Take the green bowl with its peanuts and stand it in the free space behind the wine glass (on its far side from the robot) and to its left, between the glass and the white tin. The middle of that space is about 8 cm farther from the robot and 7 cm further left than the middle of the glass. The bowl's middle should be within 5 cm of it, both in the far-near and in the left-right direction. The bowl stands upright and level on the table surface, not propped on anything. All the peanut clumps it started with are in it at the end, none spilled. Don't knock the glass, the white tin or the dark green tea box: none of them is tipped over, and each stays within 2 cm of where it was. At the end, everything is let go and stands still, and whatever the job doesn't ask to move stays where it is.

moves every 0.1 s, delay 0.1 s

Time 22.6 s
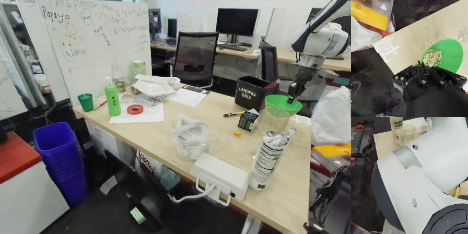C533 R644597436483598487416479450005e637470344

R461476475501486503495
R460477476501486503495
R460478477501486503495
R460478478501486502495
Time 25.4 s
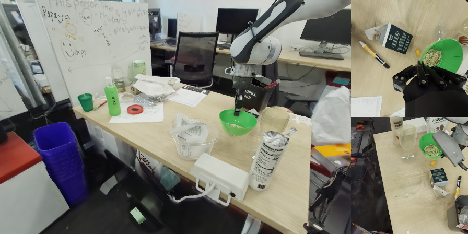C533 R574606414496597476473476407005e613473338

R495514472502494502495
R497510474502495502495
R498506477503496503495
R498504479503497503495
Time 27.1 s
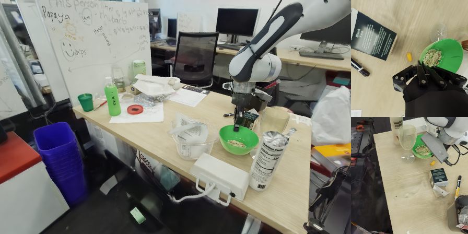C533 R572617401498597477479477405005e611473336

R498499495
R499499495
R500499497
hold
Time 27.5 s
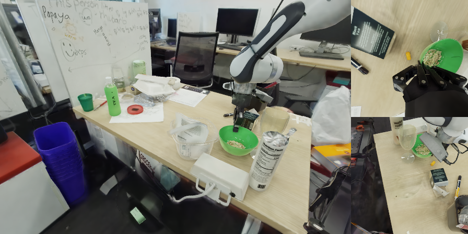C533 R571616400496598478480478405005e611471336

hold
hold
hold
hold
R501499501500500500540
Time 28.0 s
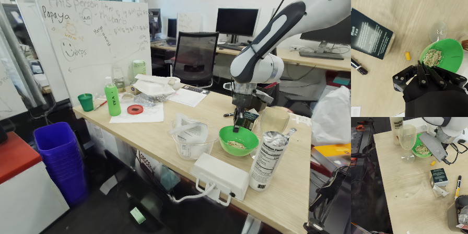C533 R571617400495597478480478405005e611471336

R500499501500500500540
R500499501500500500540
R500499501500500500538
R500484503500500500529
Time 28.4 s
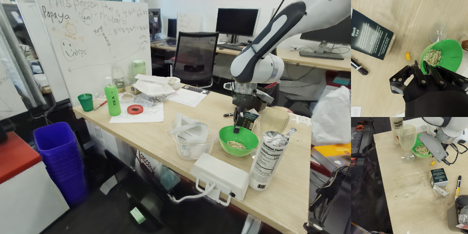C533 R571617400495597478479478405029e611471335

R500469506500500500520
R501447507500500500512
R503429507
R505419504
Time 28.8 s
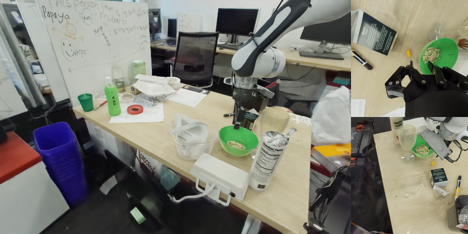C533 R570607402493598479480478404054e614466332

R507416501
R507440499499500497500
R507466497499501496500
R508490496498502496500
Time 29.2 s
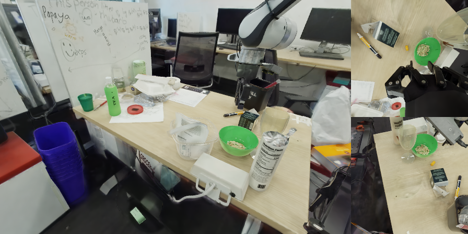C533 R570584404492598480482478404054e618458326

R508504496498502495500
R508507497498502495500
R506506498499502495500
R504504500499502496500
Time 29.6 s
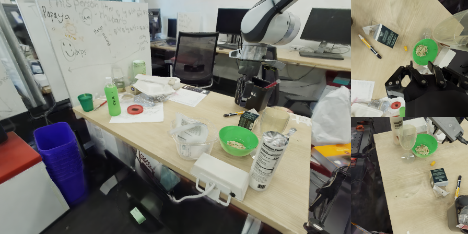C533 R571585402494597478481477404054e619457325

R501503501
R500501502
R498500503
R497499503
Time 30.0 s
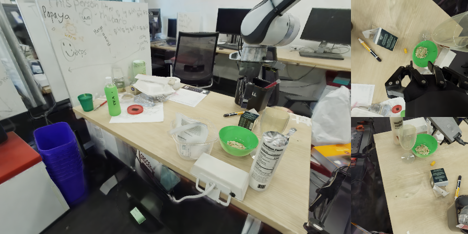C533 R572586402495597478479477405054e619457325

R497499503
R498500502
hold
hold
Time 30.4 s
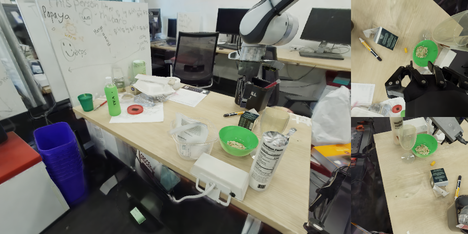C533 R572585403496597478479477405054e618457325

hold
hold
hold
hold
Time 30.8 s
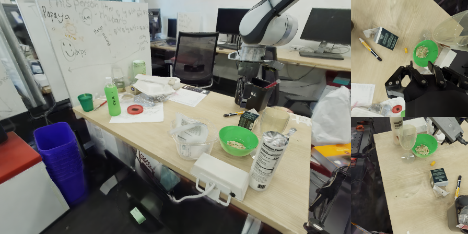C533 R572586403496597478479477405054e618458325

hold
hold
hold
hold
